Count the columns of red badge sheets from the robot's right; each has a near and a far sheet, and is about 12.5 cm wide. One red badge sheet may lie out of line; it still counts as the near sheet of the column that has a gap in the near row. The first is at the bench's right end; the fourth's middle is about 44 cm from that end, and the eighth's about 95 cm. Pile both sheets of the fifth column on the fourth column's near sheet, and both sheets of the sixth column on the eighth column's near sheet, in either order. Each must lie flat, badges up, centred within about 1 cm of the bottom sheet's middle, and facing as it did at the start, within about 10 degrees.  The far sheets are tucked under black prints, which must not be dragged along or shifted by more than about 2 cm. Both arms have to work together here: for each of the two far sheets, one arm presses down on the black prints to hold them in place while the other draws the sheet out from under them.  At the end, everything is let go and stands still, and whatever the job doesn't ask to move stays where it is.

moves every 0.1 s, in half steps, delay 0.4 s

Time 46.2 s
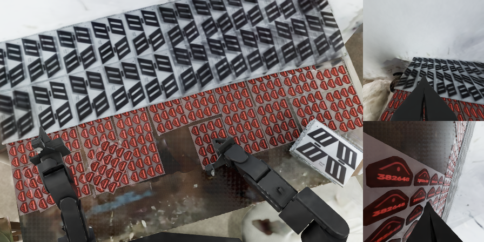C574 R532841329451563560459422548000e609782252 L400778324459517589591500542000e424814218

R510530398491498500500
R510528398489498499500
R512528399489498499500
R511528397489496499500
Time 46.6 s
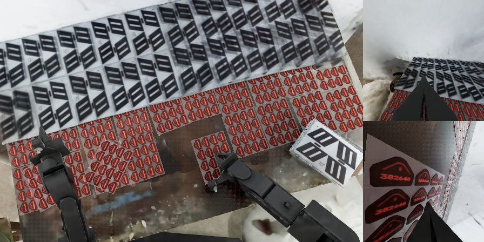C574 R534841315451563560459423548000e615783244 L400778324459517589591500542000e424814218

R511528397491496500500
R511528397491498500500
R511526397490498497500
R511526397490496497500
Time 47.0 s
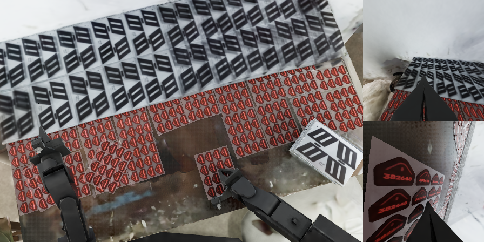C574 R536841303451563560459423548000e621783236 L400778324459517589591500542000e424814218

R511526397489496499500
R511526408489498499500
R510526419490498497500e512500457
R502512462496498498500e504506477
